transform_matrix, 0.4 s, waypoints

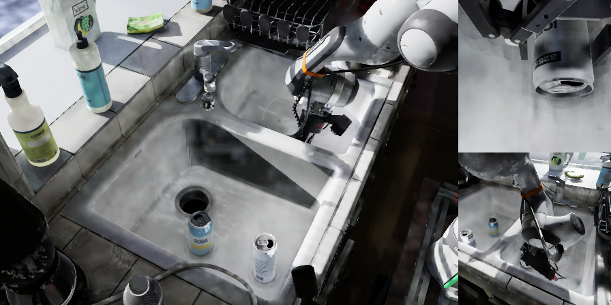R 472 -134 -168, 5 50 -87, 0 -87 -50, 69. Camera 248 707 847, 31 -58 -75, -88 -47 0
matrix: 0.999 0.002 0.054 0.472 -0.026 -0.866 0.499 -0.134 0.048 -0.499 -0.865 -0.168; gripper: 0.069

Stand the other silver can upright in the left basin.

matrix: 0.999 0.001 0.054 0.472 -0.026 -0.866 0.499 -0.136 0.047 -0.500 -0.865 -0.160; gripper: 0.056
